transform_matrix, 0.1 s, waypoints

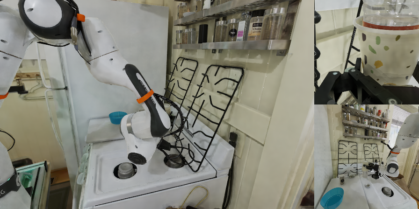R 656 123 190, 71 69 13, -69 72 0, 74. Camera 256 -550 508, 44 83 -34, 89 -46 2
matrix: 0.093 -0.693 0.715 0.656 0.096 0.721 0.687 0.123 -0.991 0.005 0.134 0.190; gripper: 0.074

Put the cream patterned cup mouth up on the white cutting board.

matrix: 0.095 -0.694 0.714 0.657 0.096 0.720 0.687 0.124 -0.991 0.003 0.136 0.191
